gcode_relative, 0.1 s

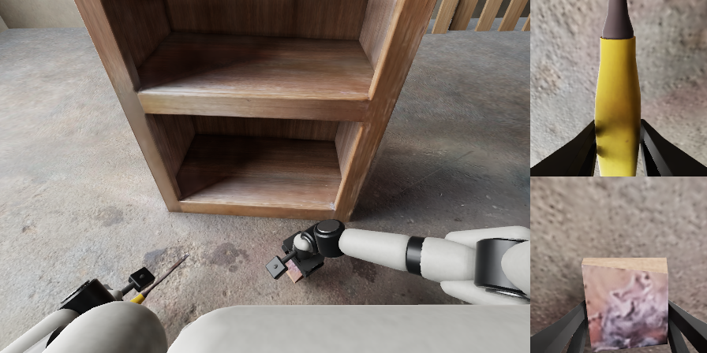R 411 -43 51, 0 1 -100, 82 57 1, 60. L 262 411 81, 11 16 -98, -60 -77 -20, 33. Base. Camera 64 58 770, 70 0 -71, 0 -100 0

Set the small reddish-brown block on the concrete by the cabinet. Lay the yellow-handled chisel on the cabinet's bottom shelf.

T1 G91 G1 X-2.2 Y-8.5 Z0.1 A-0.4 B0.2 C-0.8 S18.9
T2 G91 G1 X7.9 Y-10.1 Z1.2 A-0.2 B-0.1 C-2.4 S0.0
